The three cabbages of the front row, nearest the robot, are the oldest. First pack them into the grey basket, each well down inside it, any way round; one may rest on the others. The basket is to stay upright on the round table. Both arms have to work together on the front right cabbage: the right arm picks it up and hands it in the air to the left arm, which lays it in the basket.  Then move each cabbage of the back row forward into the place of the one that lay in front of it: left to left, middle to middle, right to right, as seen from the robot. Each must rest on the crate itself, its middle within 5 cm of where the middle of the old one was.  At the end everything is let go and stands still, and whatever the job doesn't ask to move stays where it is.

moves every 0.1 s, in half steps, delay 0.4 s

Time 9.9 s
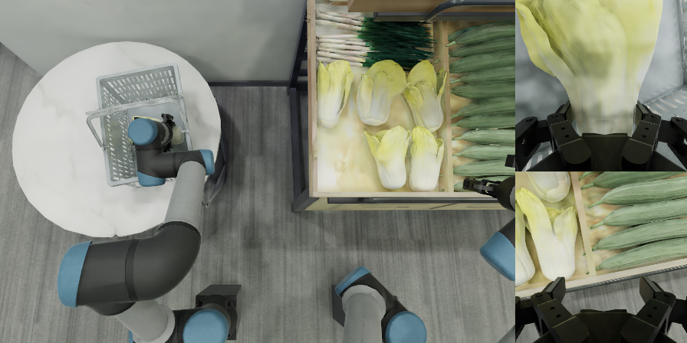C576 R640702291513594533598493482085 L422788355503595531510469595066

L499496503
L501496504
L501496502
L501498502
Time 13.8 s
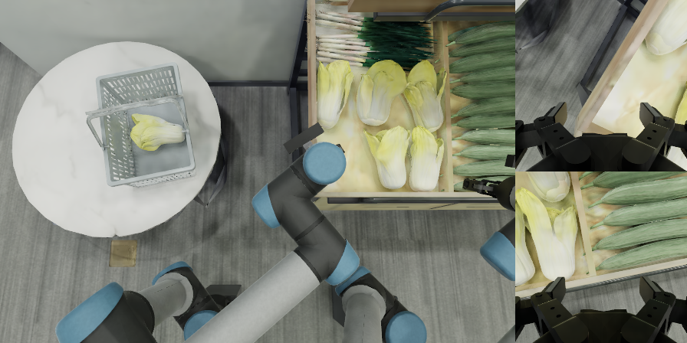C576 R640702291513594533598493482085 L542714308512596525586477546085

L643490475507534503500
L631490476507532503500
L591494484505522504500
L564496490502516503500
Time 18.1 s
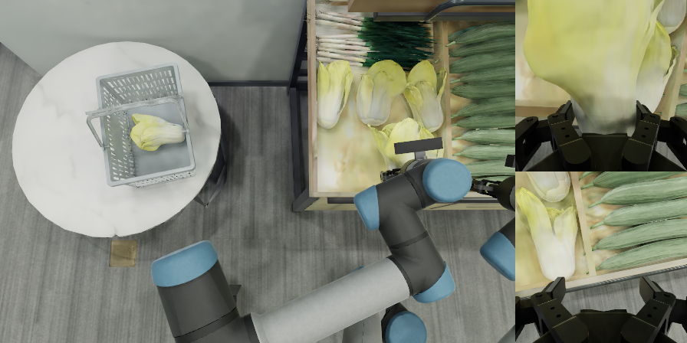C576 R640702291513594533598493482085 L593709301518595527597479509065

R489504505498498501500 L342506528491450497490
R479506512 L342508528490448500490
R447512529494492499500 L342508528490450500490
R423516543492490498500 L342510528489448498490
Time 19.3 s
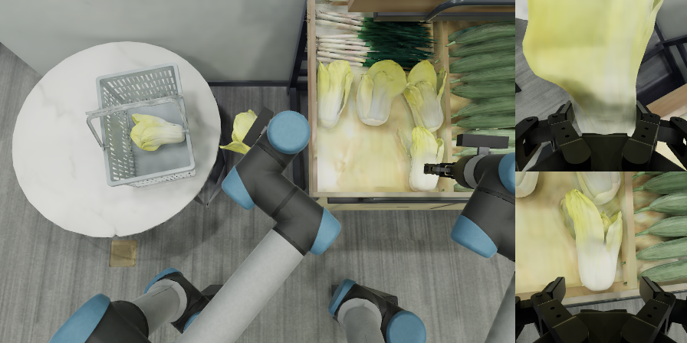C576 R620707302510596526599492491085 L511711317500599517550485585065

L342516513499468496490
L345516514502470496490
L344520510504474495490
L343520511504476495490
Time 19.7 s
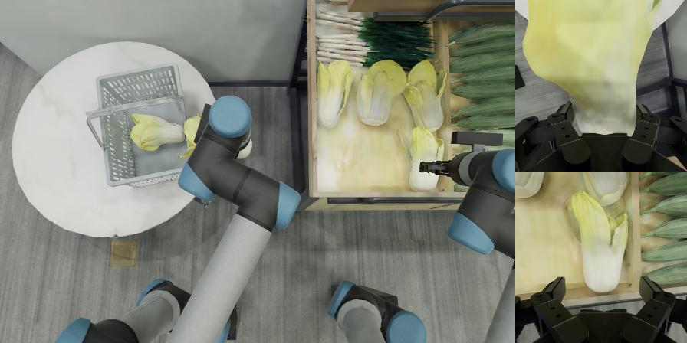C576 R618707303510596525599492492085 L482713321498599513525488596065

L355522507504480495490
L366520506505482497490
L406516504505486497490
L436512502503492498490
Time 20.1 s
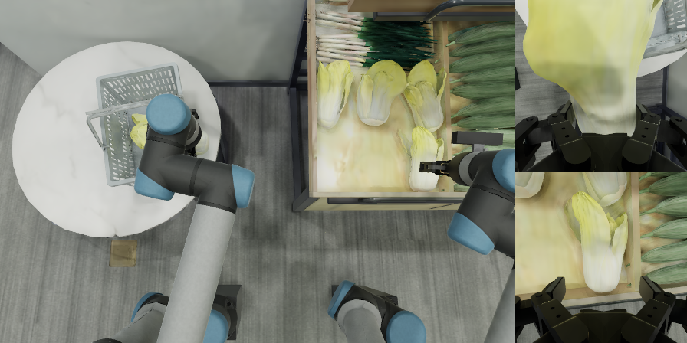C576 R618707303510596525599492492085 L454716324498599514506486599065

L474508501
L490508500
L500506500
L500504500
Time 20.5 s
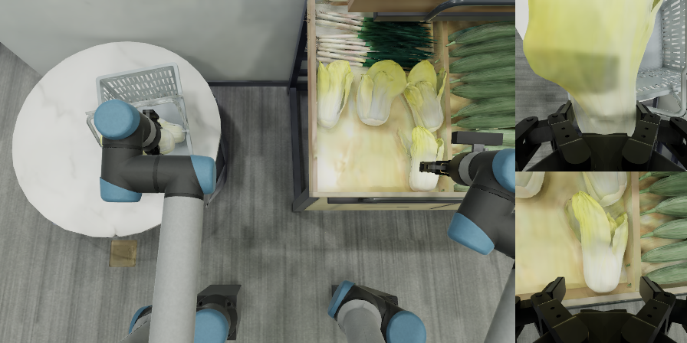C576 R618707303510596525599492492085 L432718325499598518495482598065

hold
hold
hold
hold
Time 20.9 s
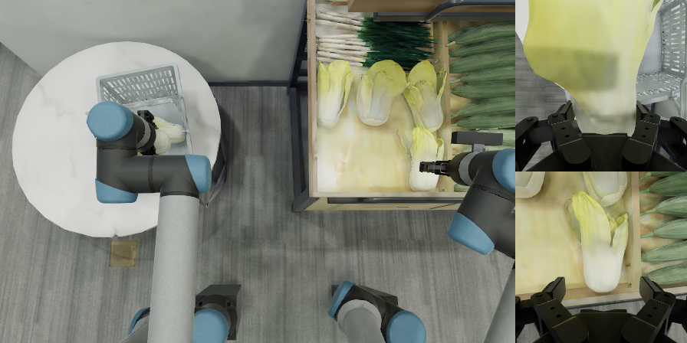C576 R618707303510596525599492492085 L430719325499598518494482598065

hold
R501514504 L499516506
R503530508 L497530509
R507564517 L493568524
R510588522501500497500 L490596536502498499490
R510592522 L488630542500498500490
R510578518 L487640541
R507568514 L488650532493500500490
R507568514 L490650524487500499490
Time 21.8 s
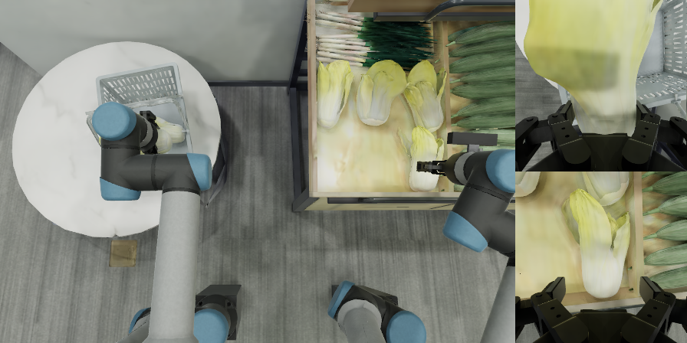C576 R619714305511596526599491492085 L429727328499598518494482598065

R506558513 L493632515487500499490
R505550511 L494612509490498500490
R503530505498500501460 L496592505493496500490
R500516500498500501460 L497586502493496500490
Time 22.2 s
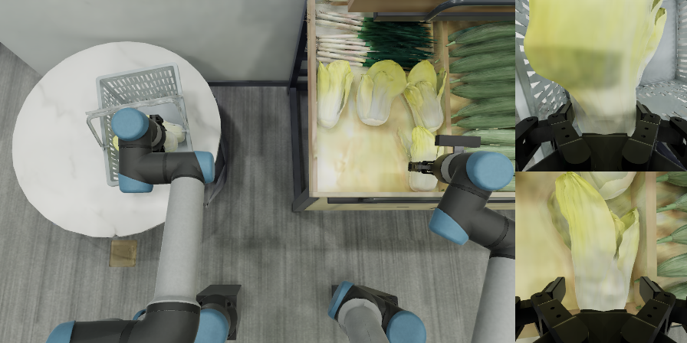C576 R621727309512596526599490492085 L427752335499599516494484598065

R499504498498500501460 L496582501493494500490
R499502498500500500460 L496582501493494500490
R499502498498500501460 L496568501494494499490
R499502498498500501460 L497554499
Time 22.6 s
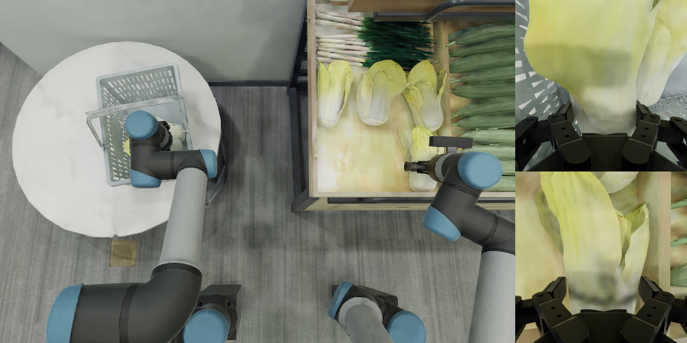C576 R621734310512596526599490492076 L426772337499600510492490599065

R499504498498500501460 L498528497497498499514
R499504498 L499512498498498501513
R499504498 L499500498498498501513
R499504498 L500500500500500500507
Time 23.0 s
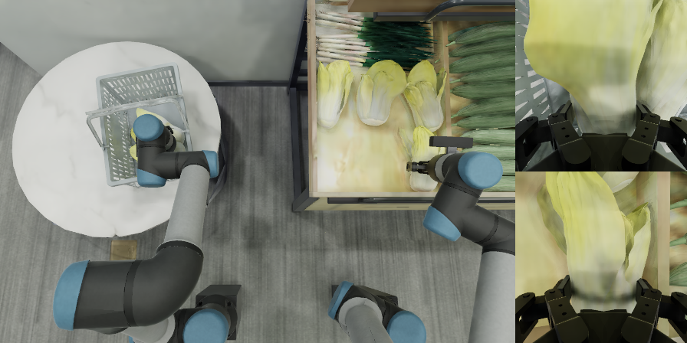C576 R621733310512596526599490492066 L426786337500600506489494599065

R499504498
R499504498
hold
hold
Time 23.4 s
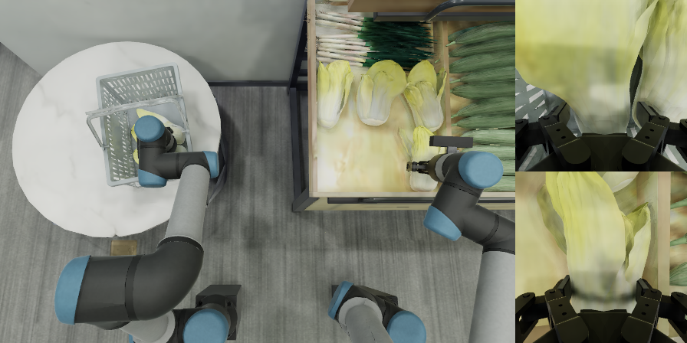C576 R621733310512596525599490492066 L425788337499600505488495599078

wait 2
R499488496 L499486498
R500472493 L501472497503502501500
R500430483 L502430496506504501500
R501398477 L504398495508506502500
R492374471501500502490 L509364492510510500500
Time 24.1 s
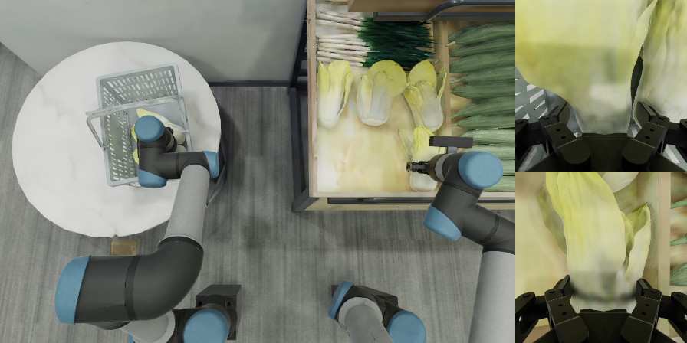C576 R621733310512596525599490492066 L425788337500600505489495599078

R484376472501500504490 L512354489513512501500
R445406480501500516490 L518344483514516500500
R416438487500498524490 L521346481516518501500
R373470492499496537490 L529348475518524498500
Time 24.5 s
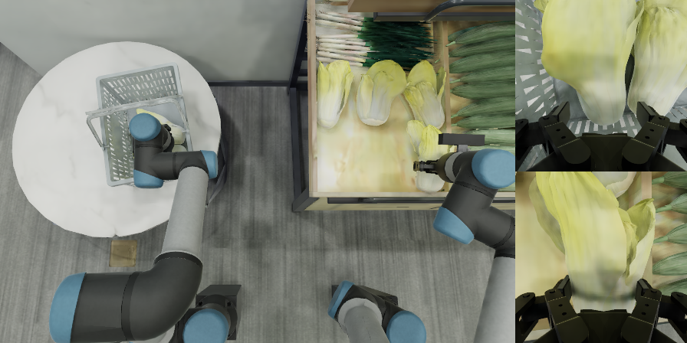C576 R621720307511596525599491492066 L426775336499600508491492599078

R355478493499496542490 L537350470522528497500
R340484493500496546490 L556362457528540491507
R340482493500496546490 L570370447533550487507
R341482495498494547490 L582398439535560481506
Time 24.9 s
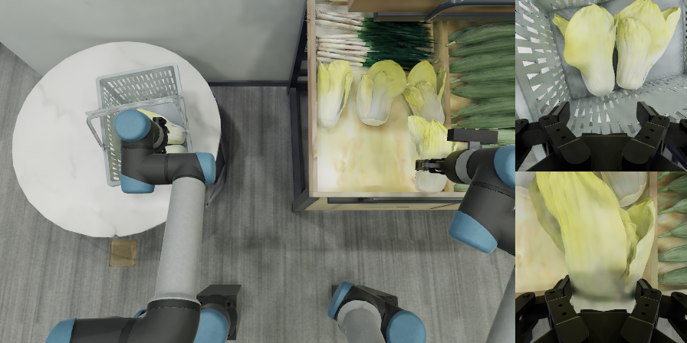C576 R609706304500597524600502493066 L429749333500599516501484599078

R340480496498494547490 L587412436537562480500
R341484495498494547490 L587430436539564478500
R340486493497494548490 L586432434539564478500
R340488493497494548490 L581436435539564478500
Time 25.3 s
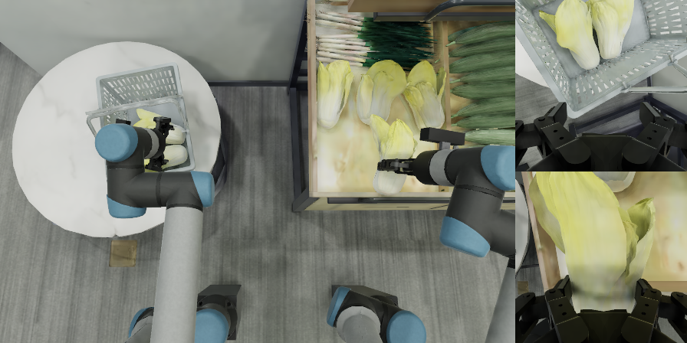C576 R581703302471593523595530496066 L439725325513594532524466591085

R341486495497496548490 L581436435537564480500
R341488495498496547490 L580436436537564480500
R341488495497496548490 L581436435537566477500
R355490493498494543490 L582436432537564477500
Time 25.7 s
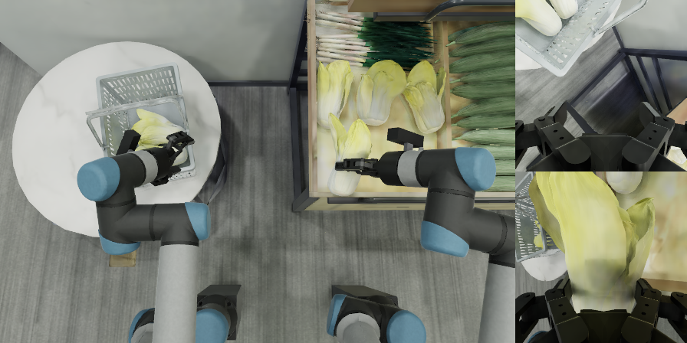C576 R552700301444580520582558499066 L455711313540581542550442564085

R370490494497496538490 L584436431537564477500
R410494496498496526490 L577442435534556482500
R438496498498498518490 L570446440529552482500
R473500499500498507490 L550460456521536488500
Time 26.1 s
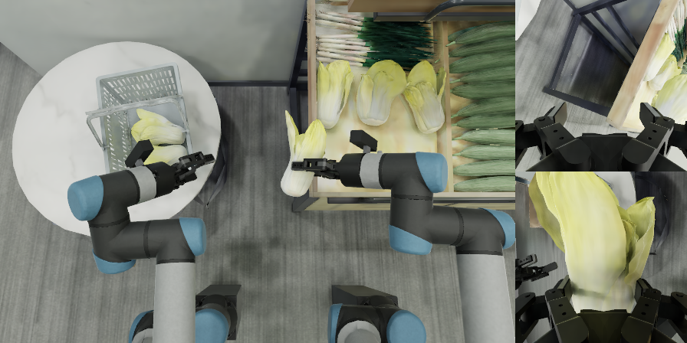C576 R523698300422560517561579500066 L470700302568564537559423524085

R487502499 L536470471514524493500
L515484487508510497500
L507490493
L501494497
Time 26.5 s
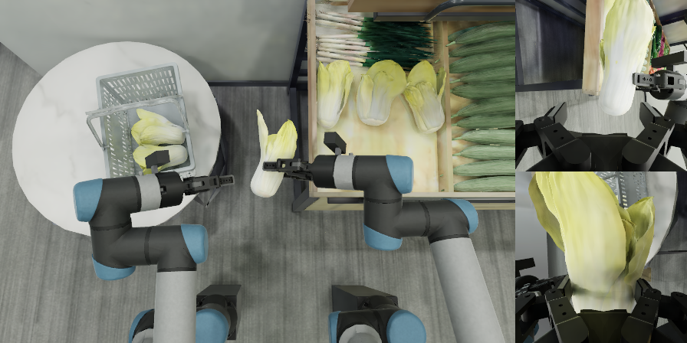C576 R507696299413547515547588500066 L483690291585549521552415488085

L502494499
L502494499
L502494499
hold
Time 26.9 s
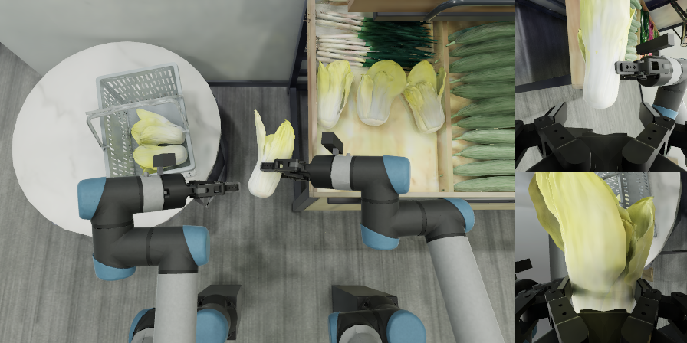C576 R506696299413546514547588500066 L486688288587546517549415481085

hold
hold
hold
hold
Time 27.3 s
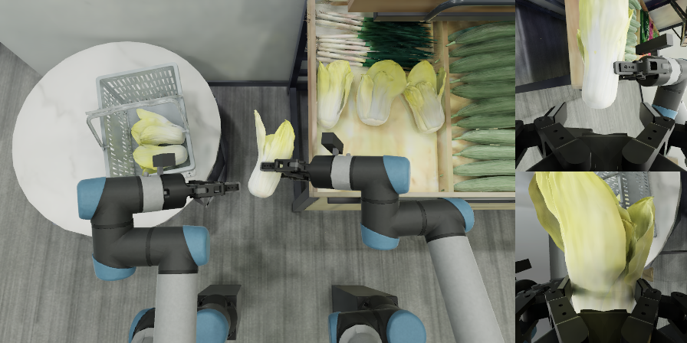C576 R506696299413546514547588500066 L486687288587546517548415480085

L510508500
L519514504503502501500
L543532510508504502500
L559546515512506504500
L566552515509504503500
L558544514504504502500
L554538512
L554538512
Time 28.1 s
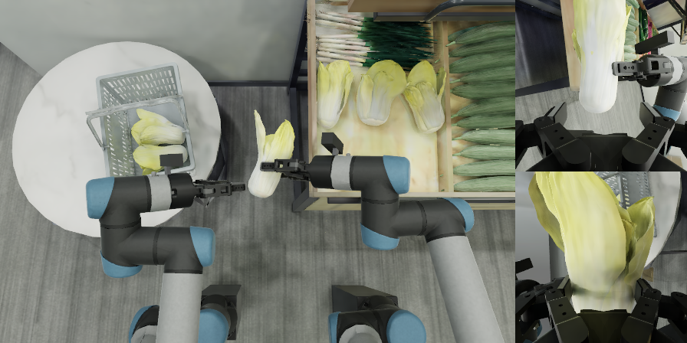C576 R506696299413546514547588500066 L491690289587545517548416476085

L546534510
L537530508
L518518505500498500460
L506512501500498500460
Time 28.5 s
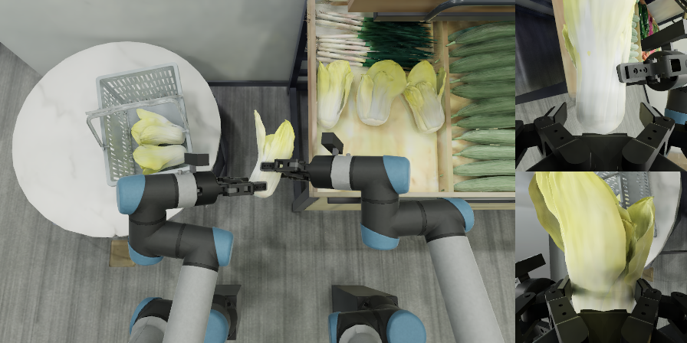C576 R506696299413546514547588500066 L502696292587546517548417472085

L496508501498500501460
L496508501498500501460
L497502499500500500460
L497500499500500500460
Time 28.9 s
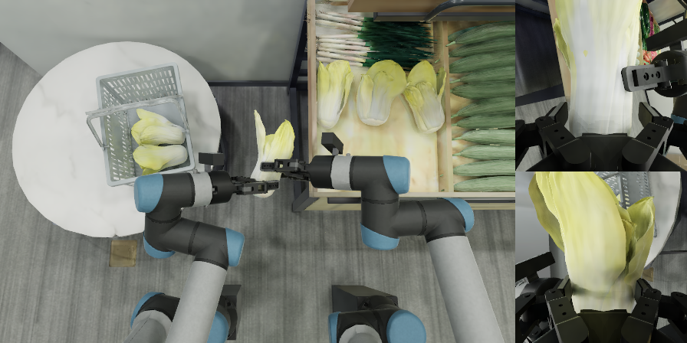C576 R506696299413546514547588500066 L508700293588545517548417472075

L497500499500500500460
hold
hold
hold
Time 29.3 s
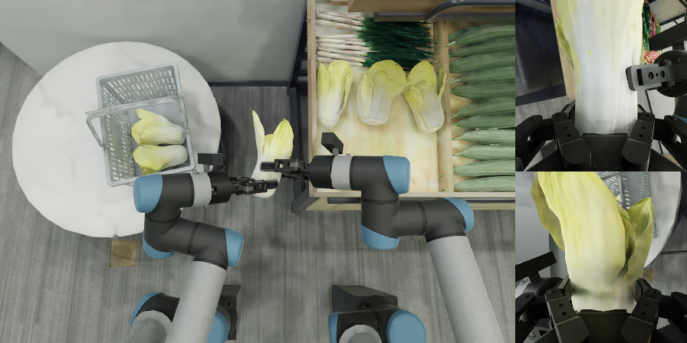C576 R506696299413546514547588500066 L508700293587546517549417472055

hold
R503500501500500500519
R503500501500500500519
R515492497500502500519
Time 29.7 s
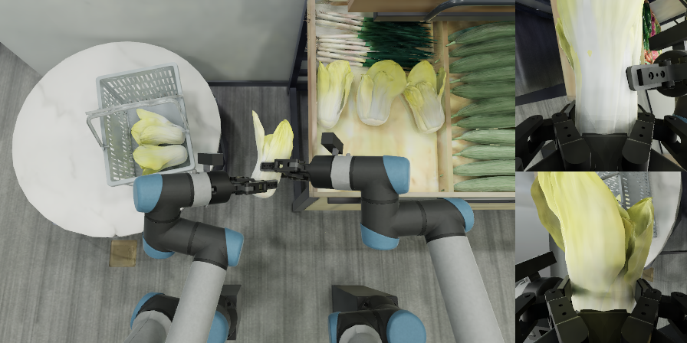C576 R506696299413546514547588500066 L508700293587546517549417473055

R527486496499502498513
R559468491
R580456489
R605450494502500496500 L486494497
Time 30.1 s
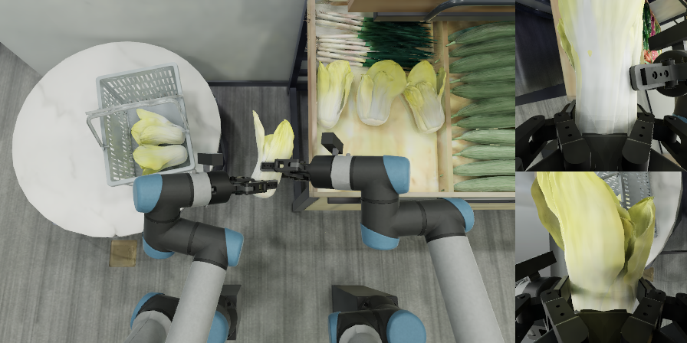C576 R506696299412546514547588501078 L508700293587546517549417472055

R609456500505500489500 L472488495
R622480523507500468500 L439474496501502504490
R627500541509500450500 L417468499502504506490
R635520560511500434500 L403472513504510517490
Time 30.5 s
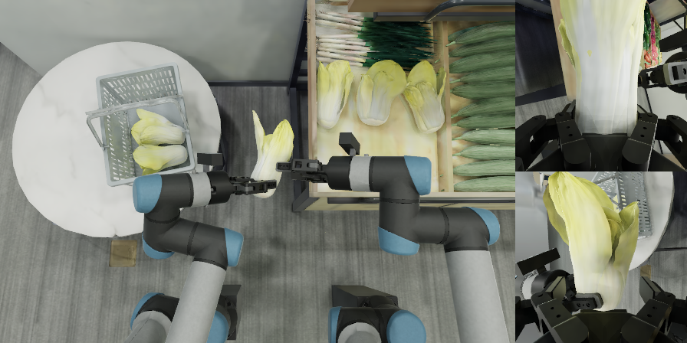C576 R516692297413547514547588499085 L507700293587546517549417472054

R637526566512500429500 L404486527506514523490
R637528569511500424500 L401508553510522539490
R637528569513500423500 L394526572509528549490
R633526567513500423500 L390540590512534560490
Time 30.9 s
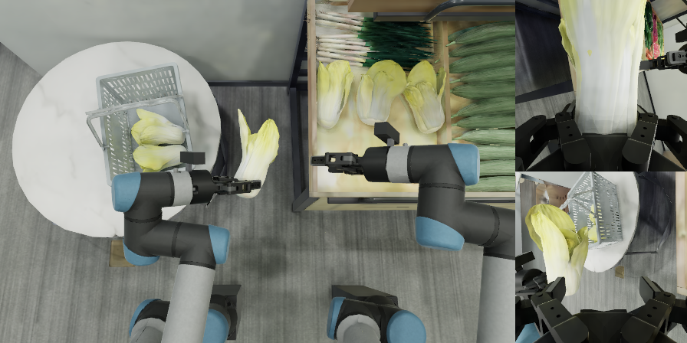C576 R538689302425564515565576503085 L496696292586549515551419472054

R633526567513500423500 L384544596512536564490
R630524566511500424500 L378546591516538562490
R633526567511498424500 L371544584517540561490
R634524568511498424500 L361544563520542554490
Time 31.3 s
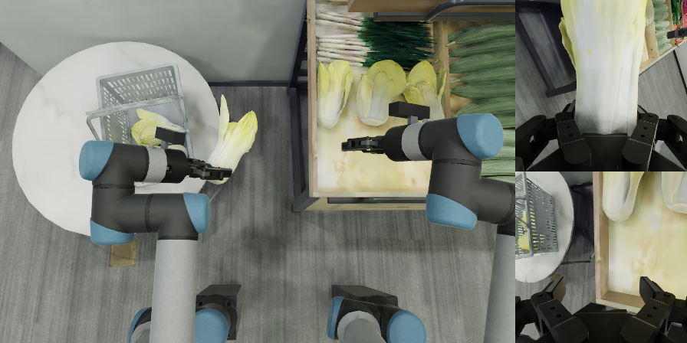C576 R563695314463590521593537507085 L477698302573568507565436459054

R636526567511498424500 L356544552522544550490
R618522560509500436500 L352544528525546541490
R602520549509500446500 L352542517526546535490
R569512533505500465500 L347540496528548527490
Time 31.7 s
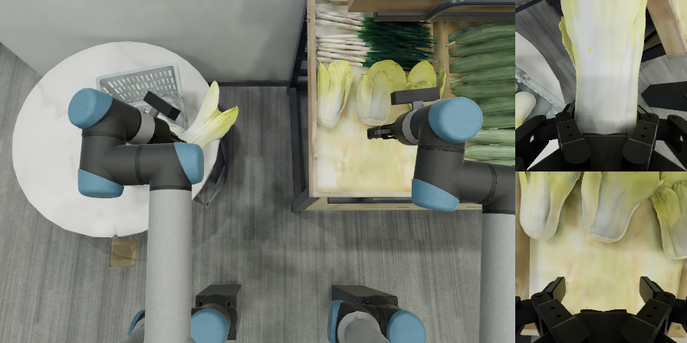C576 R587701326508596528599489509085 L454706318542591502571469437054

R546510522503500476500 L347538486527548522490
R521504510502500492500 L364534479524544517490
R511502505 L382530479523538516490
L418522486515526511490
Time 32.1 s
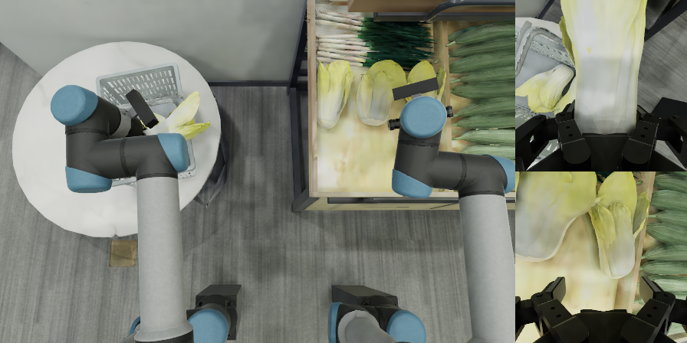C576 R608705337544583534587451508085 L427713323519598509554498416054

R503498498 L443516491510518508490
R503498498 L478508496504508502490
R503498498 L491506497
R503496501 L500506500
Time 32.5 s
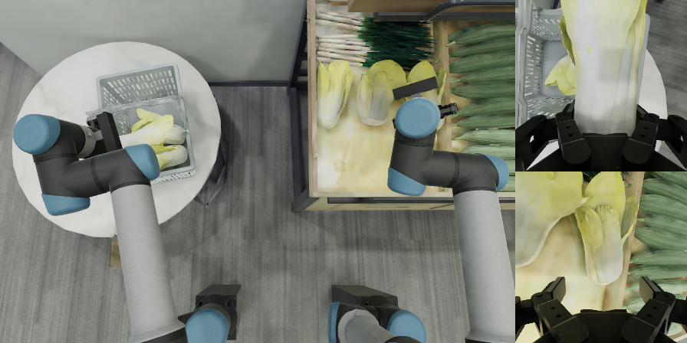C576 R611706339549580535583445508085 L403719320511597521529517406054

R503496501
hold
hold
hold
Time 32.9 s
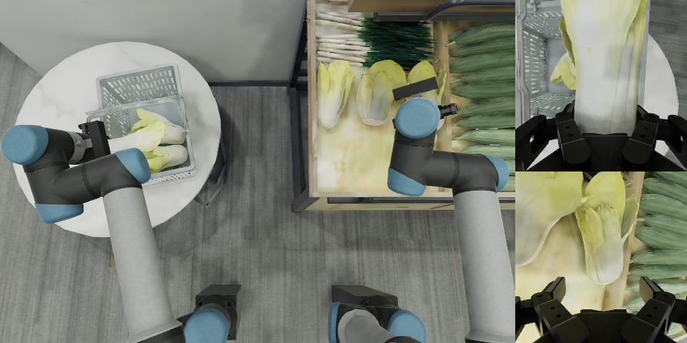C576 R611706339549580535583445508085 L399720319511597524523521405054

L501516504
L498528508502498503490
L497564521508498504490
L498592533513496505490
L497622546519496506490
L496632554521496510490
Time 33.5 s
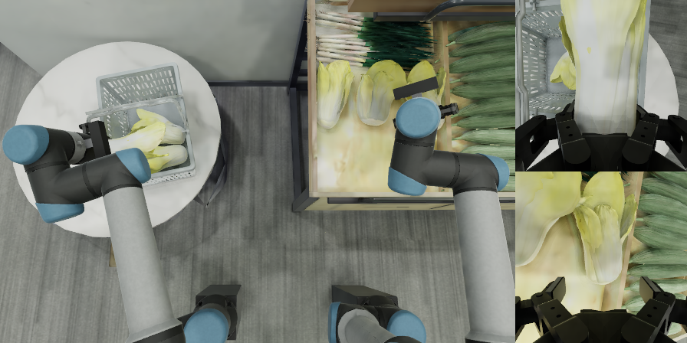C576 R612706339549580535583445507085 L398721319511597524523521405054

L494628555521496510490
L494618555518496509490
L497594548515496507490
L496580544511498505490
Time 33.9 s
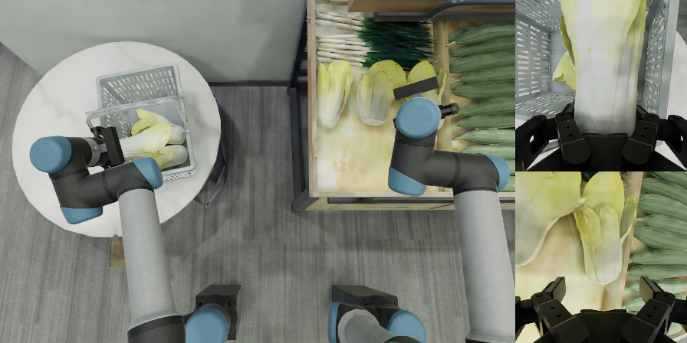C576 R612705339549580535583445507085 L397739325506594533525531408054

L497568541508500504490
L494568541505500504490
L496556534
L498542528503500501490
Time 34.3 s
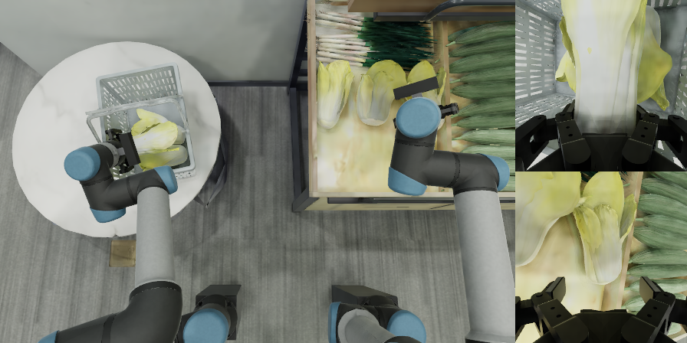C576 R612705339549580535583445507085 L396759335500590544525542413054

L500520517503500501525
L501506509503500501525
L504500502500500500525
L504500502500500500518
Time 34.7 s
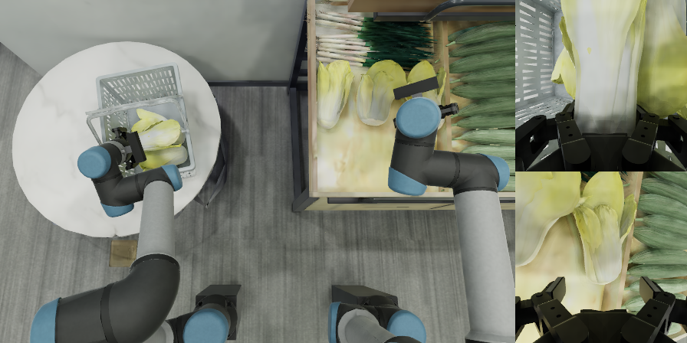C576 R612705339549580535583445507085 L394770341498589546524545414054

L504500502
hold
hold
hold
